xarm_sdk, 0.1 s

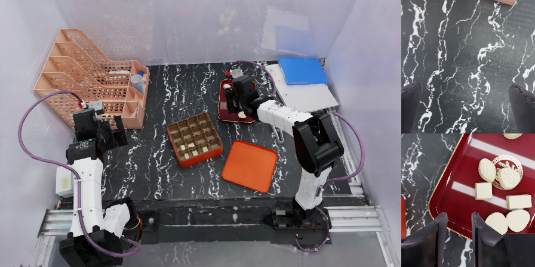R 442 -83 99, 71 28 -64, 35 -94 -2, 26. L 241 365 177, 68 17 -71, 24 -97 0, 92. Camera -195 21 954, 51 2 -86, -1 -100 -3
right.set_servo_cartesian([442.2, -82.7, 98.5, -178.2, -50.0, 19.3])
right.set_gripper_position(237)
left.set_servo_cartesian([241.4, 365.4, 176.9, -179.9, -44.7, 14.1])
left.set_gripper_position(850)

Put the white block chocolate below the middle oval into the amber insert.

right.set_servo_cartesian([483.2, -95.8, 70.4, -181.0, -50.7, 27.8])
right.set_gripper_position(227)
left.set_servo_cartesian([241.4, 365.4, 177.0, -179.8, -44.7, 13.9])
